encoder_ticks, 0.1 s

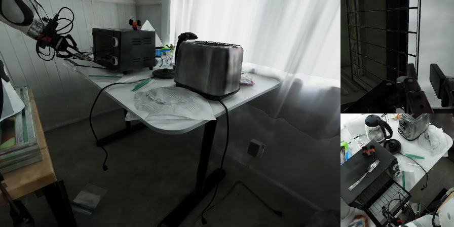R joints 40 15 26 -142 -94 125 55, 329 387 78, 79 -6 -61, -62 -4 -79, 22. Camera 119 -658 250, 56 67 -48, 78 -63 3
2500,2220,2345,432,981,3470,2677,22

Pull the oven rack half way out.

2506,2182,2363,413,1025,3469,2657,22
